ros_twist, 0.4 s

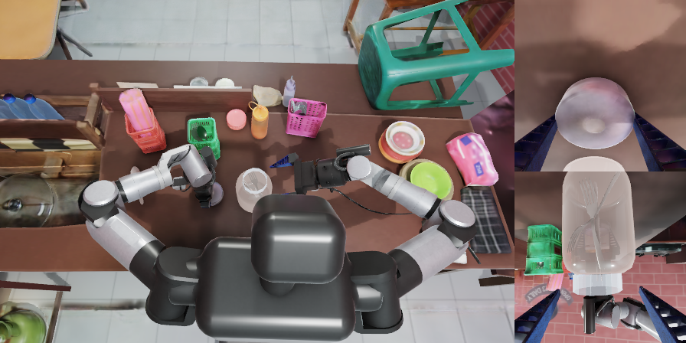R 323 -8 186, 0 87 -50, -100 0 0, 102. L 331 223 20, 0 0 -100, 100 0 0, 89. Camera -18 41 1144, 37 0 -93, 2 -100 1

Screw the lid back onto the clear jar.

right_twist: {linear: {x: 0.000, y: 0.000, z: 0.000}, angular: {x: 0.00, y: 0.00, z: 0.00}}
right_gripper: {position: 0.103}
left_twist: {linear: {x: -0.002, y: -0.001, z: 0.100}, angular: {x: 0.00, y: 0.00, z: -0.11}}
left_gripper: {position: 0.072}
